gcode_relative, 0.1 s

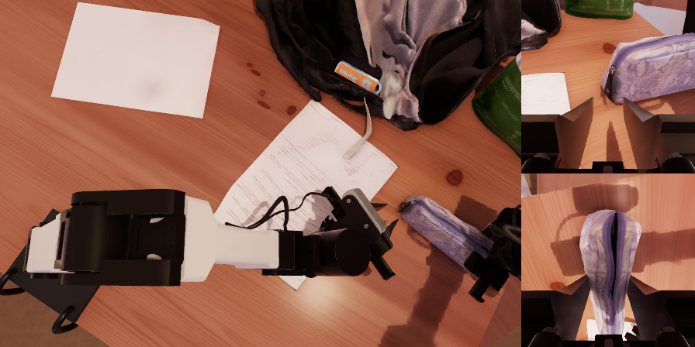R 364 -268 71, 8 10 -99, -99 15 -6, 40. L 336 -125 48, 75 -47 -46, -46 -88 14, 29. Camera 147 11 753, 20 12 -97, 52 -86 0

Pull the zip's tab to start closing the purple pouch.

T1 G91 G1 X0.0 Y0.0 Z0.0 A0.0 B0.0 C0.0 S0.0
T2 G91 G1 X0.0 Y0.0 Z0.0 A0.0 B0.0 C0.0 S28.4
